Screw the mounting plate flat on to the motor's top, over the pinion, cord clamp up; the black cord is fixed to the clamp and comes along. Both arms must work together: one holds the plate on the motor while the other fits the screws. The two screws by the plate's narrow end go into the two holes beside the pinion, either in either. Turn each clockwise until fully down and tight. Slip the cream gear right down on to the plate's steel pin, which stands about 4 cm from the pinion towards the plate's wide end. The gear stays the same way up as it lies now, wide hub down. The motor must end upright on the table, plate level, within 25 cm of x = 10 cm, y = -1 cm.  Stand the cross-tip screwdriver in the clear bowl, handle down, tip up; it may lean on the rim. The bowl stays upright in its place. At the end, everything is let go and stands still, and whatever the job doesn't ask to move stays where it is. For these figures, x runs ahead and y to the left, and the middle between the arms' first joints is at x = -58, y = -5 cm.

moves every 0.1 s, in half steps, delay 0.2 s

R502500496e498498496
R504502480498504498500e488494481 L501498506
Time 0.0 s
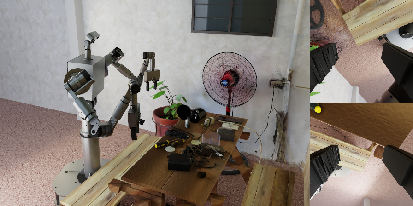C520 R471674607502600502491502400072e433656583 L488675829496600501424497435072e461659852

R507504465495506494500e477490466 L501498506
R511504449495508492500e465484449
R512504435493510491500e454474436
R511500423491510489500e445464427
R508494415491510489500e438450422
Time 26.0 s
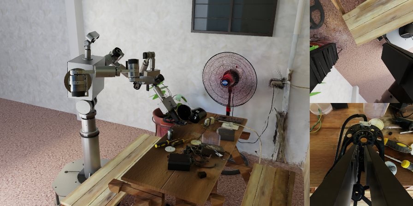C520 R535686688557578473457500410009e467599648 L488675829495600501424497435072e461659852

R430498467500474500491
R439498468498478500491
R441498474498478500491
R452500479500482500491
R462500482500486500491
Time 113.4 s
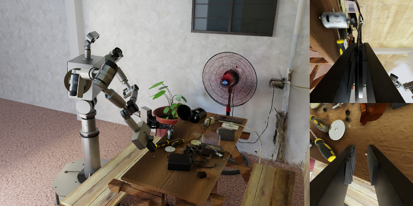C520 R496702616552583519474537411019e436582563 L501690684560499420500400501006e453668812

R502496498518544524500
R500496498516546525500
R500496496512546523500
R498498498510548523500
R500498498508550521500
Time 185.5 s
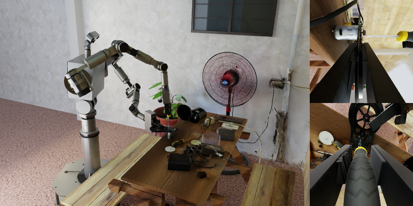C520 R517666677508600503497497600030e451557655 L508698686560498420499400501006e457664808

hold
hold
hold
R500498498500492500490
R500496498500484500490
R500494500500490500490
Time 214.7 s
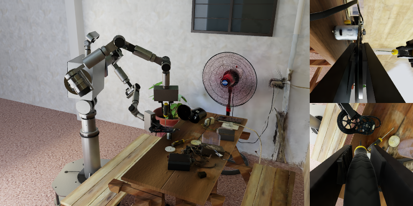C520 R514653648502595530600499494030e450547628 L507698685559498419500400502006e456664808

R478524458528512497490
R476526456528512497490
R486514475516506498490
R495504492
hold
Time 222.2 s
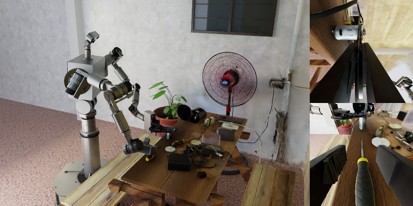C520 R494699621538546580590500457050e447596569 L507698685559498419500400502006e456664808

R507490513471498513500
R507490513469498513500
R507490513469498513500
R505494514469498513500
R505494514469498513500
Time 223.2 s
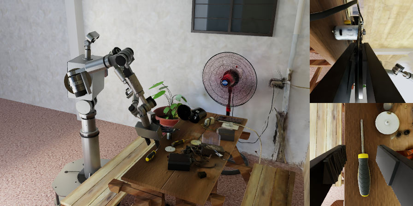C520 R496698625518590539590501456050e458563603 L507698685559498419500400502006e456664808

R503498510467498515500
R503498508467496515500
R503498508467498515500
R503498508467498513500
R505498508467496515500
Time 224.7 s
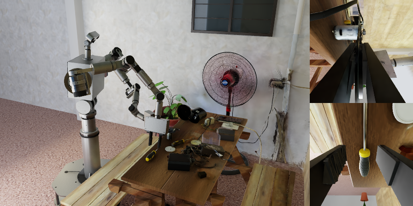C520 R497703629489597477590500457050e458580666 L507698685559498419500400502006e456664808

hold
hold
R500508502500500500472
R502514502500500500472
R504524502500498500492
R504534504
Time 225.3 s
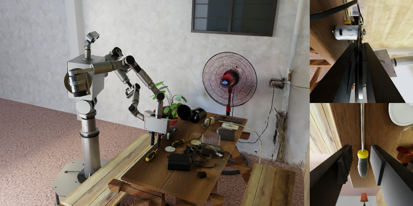C520 R499703630490597477590500457027e459580666 L507698685559498419500400502006e456664808

R502530504500498500500
R502524502e511512485
R502516502498498502500e510504481
R500510504
R502504500
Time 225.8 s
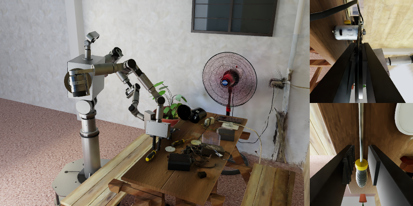C520 R500710631490597477591500459022e461585665 L507698685559498419500400502006e456664808

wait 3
R500502500
R500504500
R500506500
hold
Re505492487
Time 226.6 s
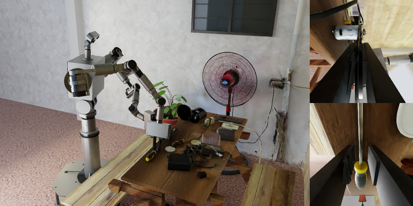C520 R500712631490597477591500459022e462586663 L507698685559498419500400502006e456664808

R500504500e505492485
R500504502
hold
R500504500
R500506500
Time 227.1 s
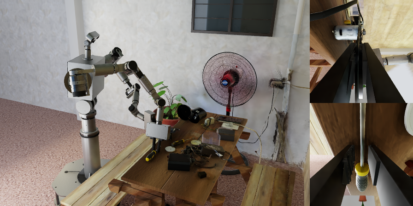C520 R499713630489597476591500459022e463586661 L507698685559498419500400502006e456664808

R498506500e505496487
Re505492485
hold
R500504500
R500506500
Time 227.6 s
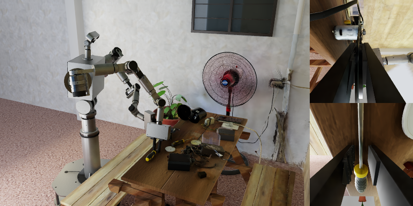C520 R500713631490597476591500459022e463585660 L507698685559498419500400502006e456664808

R500500500
R500500500
R500500500
R500498500
R498498502
hold
R500498500500500500478
R500500500500500500478
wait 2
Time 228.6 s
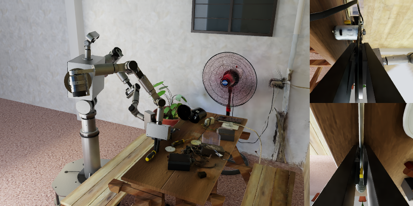C520 R500713631489597476591500459004e463584660 L507698685559498419500400502006e456664808

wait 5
R500488500
R498476500
R500454500
R502436500
R508434501502502498496
R510440501504504496496
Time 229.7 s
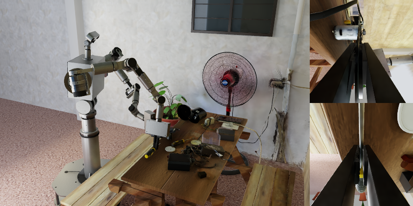C520 R499707631489596476591501459004e462580659 L507698685559498419500400502006e456664808

R514452501513510485496e487438469
R516464500518516476496e486432457
R516468502520520476496
R518472502522520476496
R518474500522518478496
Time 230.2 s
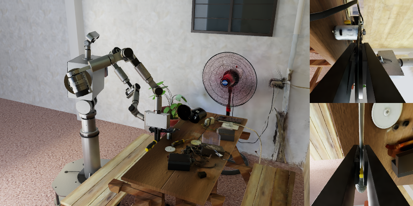C520 R503693631502599488585492448004e457563652 L507698685559498419500400502006e456664808

R518474500520518478496
R518474502520520476496
R516474500520520476496
R516474498520518476496
R516474500520518478496
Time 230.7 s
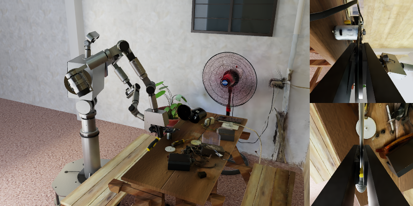C520 R508686631525597505571486432004e454552637 L507698685559498419500400502006e456664808

R518476500522520478496
R518476502522520476496
R516474500522518476496
R516474500522518478496
R518476500522520478496
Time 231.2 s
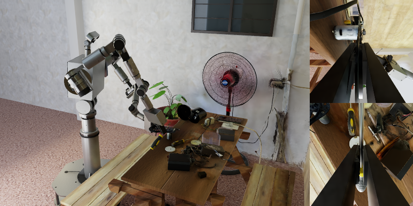C520 R513680631546587516556486418004e451548619 L507698685559498419500400502006e456664808

R516476502520520478496
R516476502520520478496
R516476500522518476496e486554397
R514478501522518478496e487562405
R514480499520518480496
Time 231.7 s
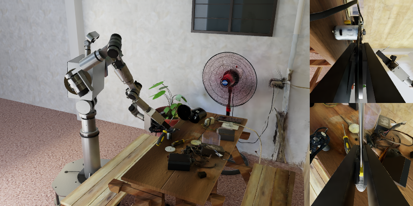C520 R519671631571567522536493407004e447555593 L507698685559498419500400502006e456664808

R510486499515514485496
R504494498509508491496
R502498500504502496496
hold
hold
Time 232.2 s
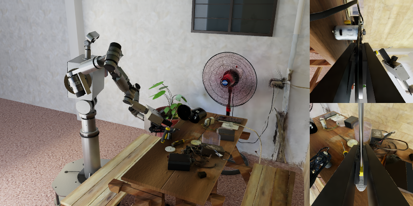C520 R521667631581555521525500403004e446565580 L507698685559498419500400502006e456664808

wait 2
R509496505502502498496
R517492510502504496496
R536484521501504490496
R553476533502506484496
R569470544504508482496
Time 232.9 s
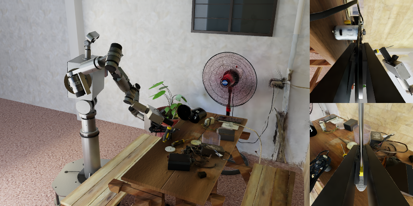C520 R526665633584551519523500403004e449567583 L507698685559498419500400502006e456664808

R577466551504508480496
R579466551504510478496
R577466551504510478496
R579474545504508480496
R584482538502506484496
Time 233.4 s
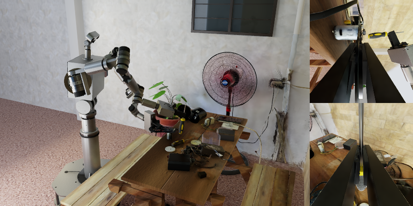C520 R547655645594532512513499401004e459574595 L507698685559498419500400502006e456664808

R589492523501504492496
R588500518
R581502510
R573502507
R563502504
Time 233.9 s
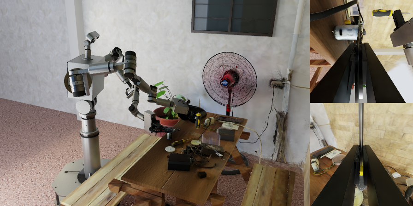C520 R571652652597524510510500401004e466581607 L507698685559498419500400502006e456664808

R553504507
R539512504
R528516501
R514530501
R504540500
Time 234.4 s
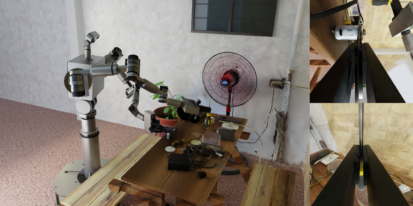C520 R583654653597524510510500400004e468587613 L507698685559498419500400502006e456664808

R500550500
R498556500
R496554500496500500496
R496548502494500499496
R495542509492500497496
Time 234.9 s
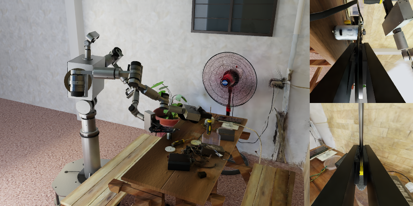C520 R584666653597524509510499401004e470597617 L507698685559498419500400502006e456664808

R495536513488500497496
R495534513488500497496
R495532511489500495496
R495526509492498497496
R496516504
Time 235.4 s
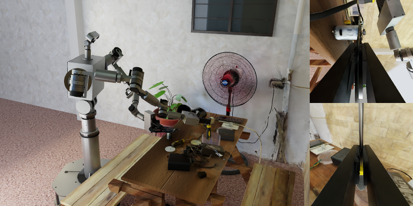C520 R584675656598521507509489401004e470606622 L507698685559498419500400502006e456664808

R498506502
hold
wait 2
R500504500
R500504500
R500504498
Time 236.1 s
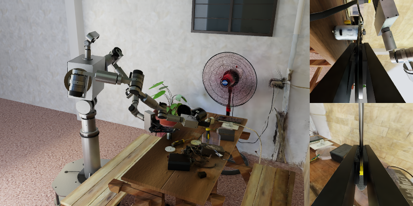C520 R583678656597521507510487401004e470609623 L507698685559498419500400502006e456664808

R500504500
R500506500
R500506500
R500504500
R500504500
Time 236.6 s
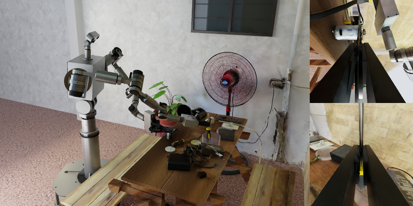C520 R583678656598521507510487401004e470609624 L507698685559498419500400502006e456664808

R500504500
R500504500
R500506500
R500504500
R500504500
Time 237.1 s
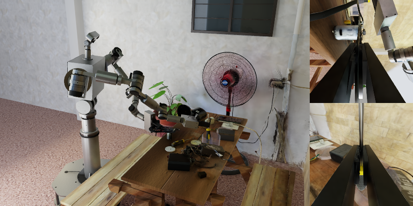C520 R583680656598521507510487401004e470611624 L507698685559498419500400502006e456664808

R500506500
R498506500
R500504500
R500504500
R500500500
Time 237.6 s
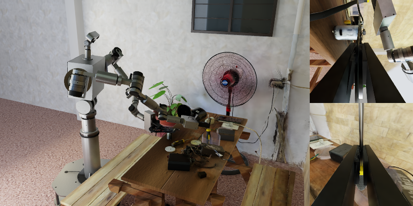C520 R584680656598520507510486401004e470611625 L507698685559498419500400502006e456664808

R500500500
hold
hold
R500500500500500500514
R500500500500500500508
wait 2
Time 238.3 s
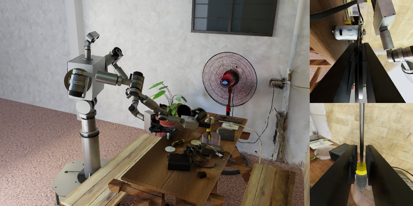C520 R584680656598520507510487401014e470612625 L507698685559498419500400502006e456664808

hold
hold
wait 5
R500500500500500500532
R500500500500500500532
R500500500500500500508
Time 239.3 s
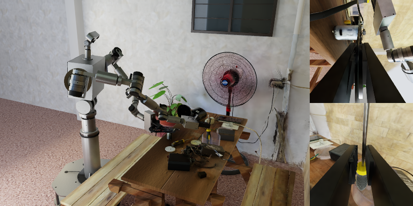C520 R584680656598520507510487401025e470612625 L507698685559498419500400502006e456664808

hold
hold
hold
hold
hold
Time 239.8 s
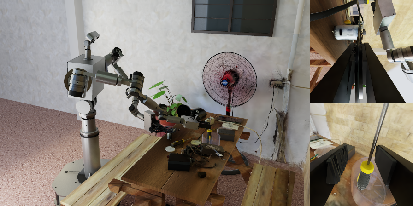C520 R584680656598520507510487401045e470611624 L507698685559498419500400502006e456664808

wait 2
R492498499
R482496498
R464494500
R451490497
R452490499
R455488496
R464490498
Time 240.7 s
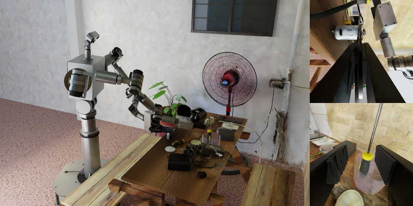C520 R574681656597521507510487401045e470608621 L507698685559498419500400502006e456664808

R472494497
R482496498
R488498499
R494498501
hold
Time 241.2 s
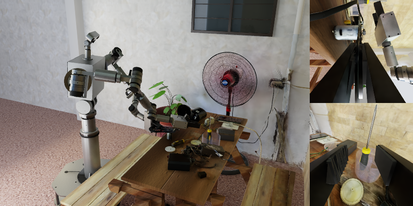C520 R566679655597521508511487401045e470603617 L507698685559498419500400502006e456664808

hold
hold
R500508500501504510527
R498514502504506520527
R499514506505508528505
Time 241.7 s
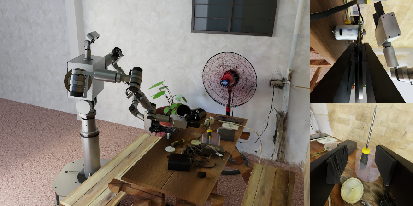C520 R566679655597523507510487401056e470602617 L507698685559498419500400502006e456664808

R498518504505512532500
R501514506507512531500
R499516506507512533500
R498516504507512533500
R500516504505512532500
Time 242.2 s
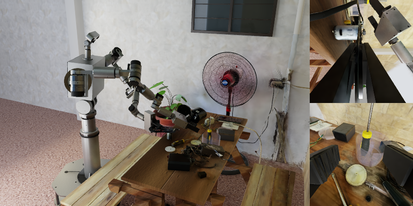C520 R565685655587550499503494400072e470594619 L507698685559498419500400502006e456664808

R501516506505512532500
R499520506507512533500
R500526504507512531500
R502532504507510527500
R506542503505506514500
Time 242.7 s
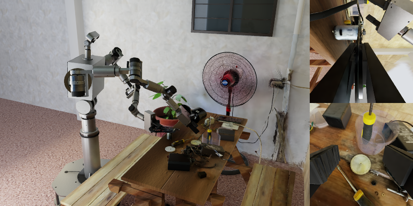C520 R565690657564576494493498400072e470595623 L507698685559498419500400502006e456664808

R512548501
R510544497
R508538497
R506526499
R502516500
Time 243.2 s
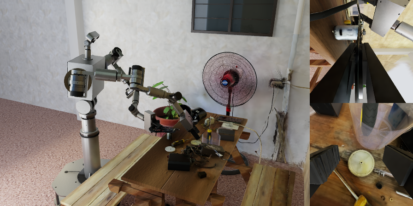C520 R568701657559580494490500400072e470605627 L507698685559498419500400502006e456664808

R500508500
hold
hold
hold
R498508500
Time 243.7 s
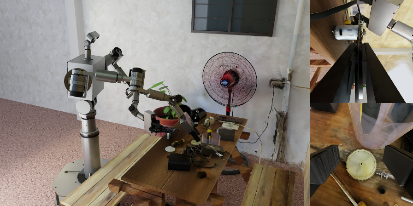C520 R568703657559580494490500400072e470609629 L507698685559498419500400502006e456664808

R498514500
R496520500
R494524501
R496518500
R498510500
R498504500
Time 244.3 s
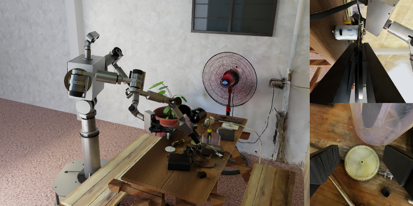C520 R567708657559580494490500400072e470611629 L507698685559498419500400502006e456664808

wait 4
R500502500
R500504500
R500504498
R500506498
R500506500
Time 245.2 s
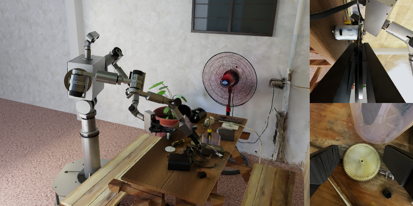C520 R567709657559580494490500400072e470612630 L507698685559498419500400502006e456664808

R500504500
R500504498
R500506500
R500506500
R500506500
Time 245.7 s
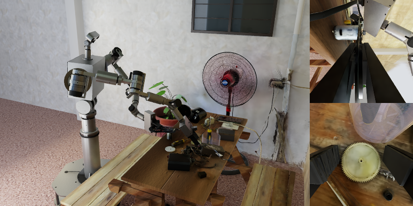C520 R567710657559580494490500401072e470613630 L507698685559498419500400502006e456664808

R500504498
R500504498
hold
hold
hold
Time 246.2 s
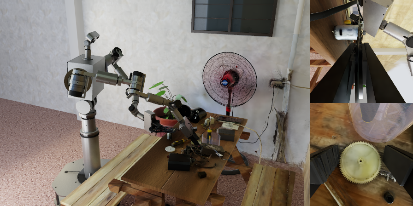C520 R567711657559580494490500400072e469614630 L507698685559498419500400502006e456664808

hold
R500500500500500500495
R500500500500500500495
R500500500500500500494
R500500500500500500494
R500500502500500500494
R500502500500500500495
